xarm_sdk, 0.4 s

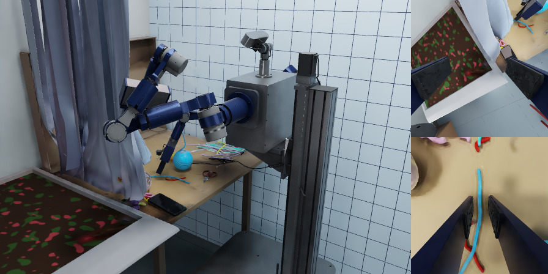R 493 103 43, 35 22 -91, 52 -86 -1, 22. L 262 470 428, 50 -4 -87, -51 -82 -25, 86. Camera -709 1386 853, 55 -76 -34, -81 -58 0
right.set_servo_cartesian([492.5, 103.0, 42.6, -179.6, -24.5, 31.1])
right.set_gripper_position(213)
left.set_servo_cartesian([262.2, 470.4, 427.7, -163.7, -25.6, -39.1])
left.set_gripper_position(850)

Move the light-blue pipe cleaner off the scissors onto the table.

right.set_servo_cartesian([468.5, 88.7, 108.4, -179.7, -24.3, 31.5])
left.set_servo_cartesian([262.2, 470.5, 427.8, -163.7, -25.5, -39.2])
